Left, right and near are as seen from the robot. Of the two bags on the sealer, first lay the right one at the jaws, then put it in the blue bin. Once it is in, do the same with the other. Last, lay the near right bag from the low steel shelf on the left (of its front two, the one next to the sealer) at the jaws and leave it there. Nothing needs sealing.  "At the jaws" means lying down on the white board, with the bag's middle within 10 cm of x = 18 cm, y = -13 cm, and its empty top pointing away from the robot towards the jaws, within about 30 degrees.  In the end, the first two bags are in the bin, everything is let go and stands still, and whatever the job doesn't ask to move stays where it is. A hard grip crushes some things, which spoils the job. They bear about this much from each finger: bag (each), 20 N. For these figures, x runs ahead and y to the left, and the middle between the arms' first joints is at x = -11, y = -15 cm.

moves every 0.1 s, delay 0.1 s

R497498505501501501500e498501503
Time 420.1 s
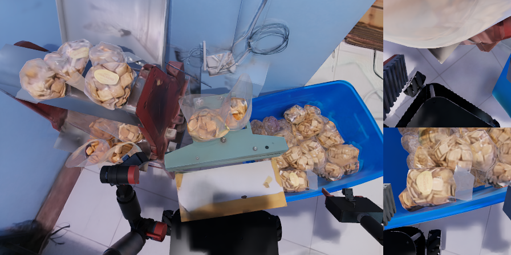C569 R631737275500582557600502497071e641730191 L437736300505596528580479556070e448721241

R487494517504503504500e491503512
R474484535509505508500e483504524
R461472549513507511500e476504537
R450458559516507513500e470501549
R440442564519506515500e465496556
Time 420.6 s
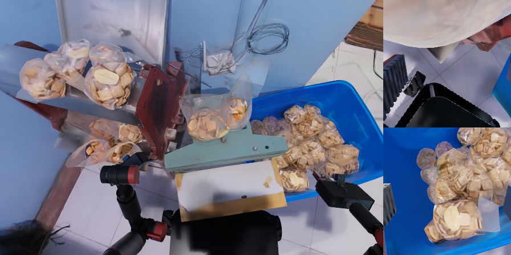C569 R616724297495568573597519489071e632730205 L437736300505596528580479556070e448721241

R429425562522505516500e461489560
R423412554524502516500e460482560
R420401541525500514500e461475557
R420396525526498514500e463470553
R424396508526496512500e466468544
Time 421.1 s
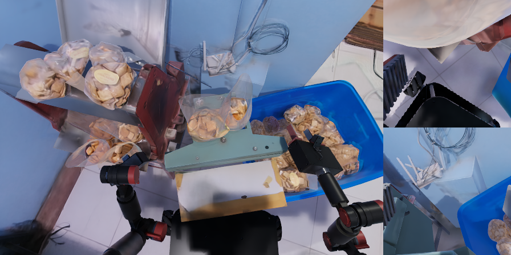C569 R575674324484524596587550502071e614720235 L437736300505596528580479556070e448721241

R430405494524495510500e469467537
R441421485521495508500e475471528
R457443483516496505500e482478519
R475468488509498502500e489486510
R490489495503499501500e495495503
